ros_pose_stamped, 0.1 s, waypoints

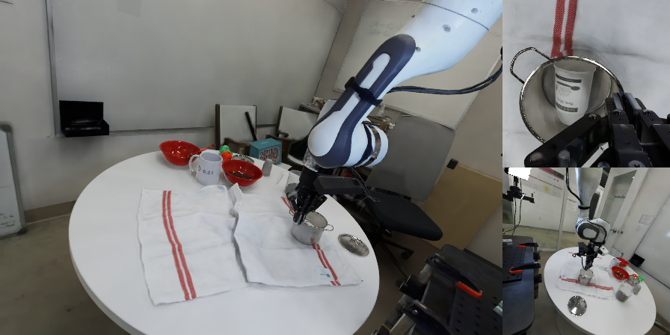R 505 -83 76, -4 2 -100, 40 92 0, 5. Camera 256 511 473, 56 -72 -41, -69 -68 25
pose: {position: {x: 0.5050, y: -0.0833, z: 0.0757}, orientation: {x: -0.204, y: -0.979, z: -0.006, w: 0.021}}
gripper: {position: 0.0050}

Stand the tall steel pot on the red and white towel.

pose: {position: {x: 0.5215, y: -0.0882, z: 0.0655}, orientation: {x: -0.212, y: -0.977, z: 0.000, w: 0.002}}
gripper: {position: 0.0001}
